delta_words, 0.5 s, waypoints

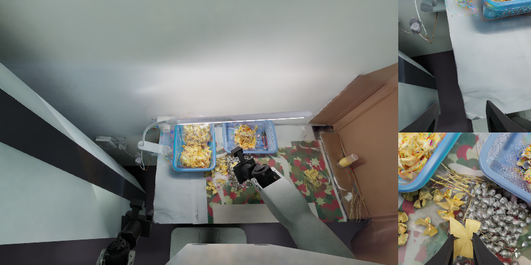R 167 862 259, -28 86 42, 85 2 53, 19. L -214 827 71, 11 77 63, 99 0 -17, 49. Base. Head 0 63. Camera 979, 0 89 45, 100 0 0

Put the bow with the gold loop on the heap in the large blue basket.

R left 116 up 2 away 72 ccw 1 close 5 L right 0 tipaway 0 open 1 B500500500
